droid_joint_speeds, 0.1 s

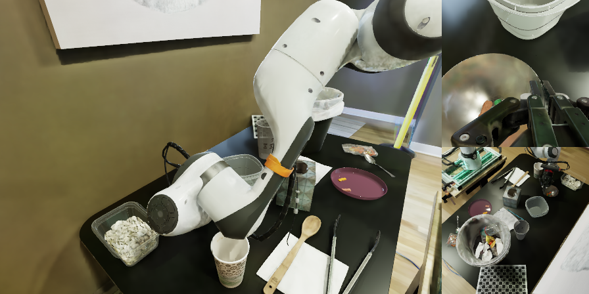R joints 22 60 20 -86 -73 103 -28, 598 221 55, 32 -72 -61, -93 -34 -9, 6. Camera 203 603 545, 63 -63 -46, -72 -70 -3

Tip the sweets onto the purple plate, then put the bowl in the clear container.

[0.00, 0.01, 0.01, 0.03, 0.01, -0.03, -0.03, 1.00]
